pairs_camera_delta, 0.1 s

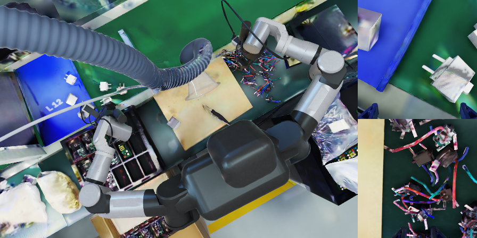R 325 -254 1264, 6 16 99, 77 -64 5, 21. L -366 -41 1285, -44 -31 84, 54 -84 -2, 65. Camera 1383, 0 -4 -100

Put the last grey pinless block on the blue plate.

R: position x=+0 y=+0 z=+0 rotation rx=+0.1 ry=+0.0 rz=+0.0 grip=+1 | L: position x=+61 y=+9 z=-7 rotation rx=-2.5 ry=+5.0 rz=+0.8 grip=+2
